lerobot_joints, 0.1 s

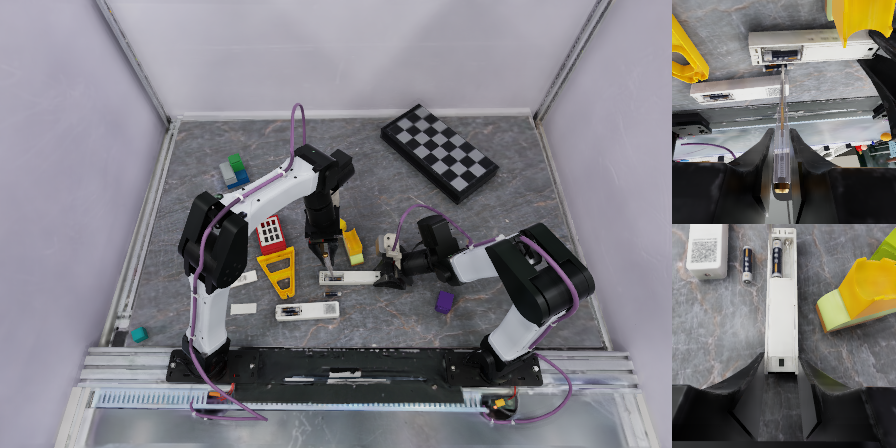R joints 26 97 27 21 -54 -42, 213 -62 21, -1 90 -45, 100 1 0, 29. L joints -38 116 97 -79 14 -38, 218 53 119, -27 -12 -96, 4 -99 11, 13. Camera -161 7 953, 49 3 -87, 1 -100 -3
{"right_j1.pos": 26.4, "right_j2.pos": 96.8, "right_j3.pos": 26.5, "right_j4.pos": 21.2, "right_j5.pos": -53.6, "right_j6.pos": -42.3, "right_grip.pos": 34, "left_j1.pos": -38.1, "left_j2.pos": 116.0, "left_j3.pos": 97.0, "left_j4.pos": -79.2, "left_j5.pos": 14.3, "left_j6.pos": -38.5, "left_grip.pos": 16}

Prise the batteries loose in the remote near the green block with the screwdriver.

{"right_j1.pos": 26.4, "right_j2.pos": 96.8, "right_j3.pos": 26.5, "right_j4.pos": 21.2, "right_j5.pos": -53.6, "right_j6.pos": -42.3, "right_grip.pos": 21, "left_j1.pos": -38.0, "left_j2.pos": 116.2, "left_j3.pos": 97.4, "left_j4.pos": -79.0, "left_j5.pos": 14.0, "left_j6.pos": -38.5, "left_grip.pos": 0}
